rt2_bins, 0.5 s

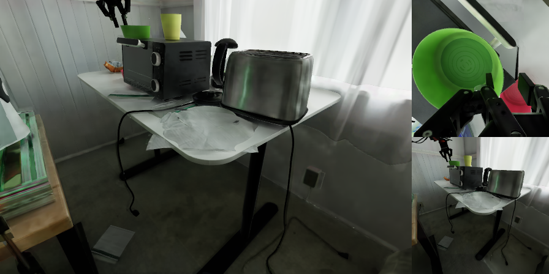R 449 297 260, 11 -13 -98, -69 71 -17, 36. Camera 117 -649 251, 56 67 -48, 77 -64 1

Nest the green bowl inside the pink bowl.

0 128 128 126 128 129 128 230
